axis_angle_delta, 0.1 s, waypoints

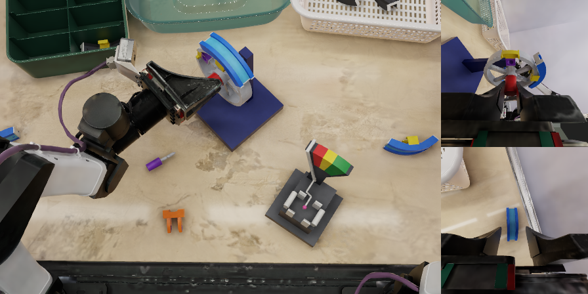R 402 -495 54, 60 -34 -73, -32 -93 17, 62. L 352 25 160, 68 -74 1, -12 -10 99, 24. Camera -2 -2 848, 33 1 -94, 1 -100 -1

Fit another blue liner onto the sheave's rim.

right position: 0.6 -0.4 -0.6; rotation: -0.76 -0.64 0.14 2.0; gripper: 6.2
left gripper: 0.9
